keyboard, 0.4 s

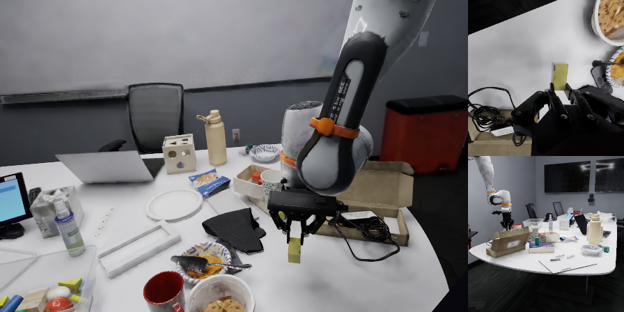R 116 497 568, -4 100 1, -97 -4 24, 29. Camera 607, -3 41 91, 100 8 0

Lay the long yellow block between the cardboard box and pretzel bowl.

> d5 f33 s22 q2 x29
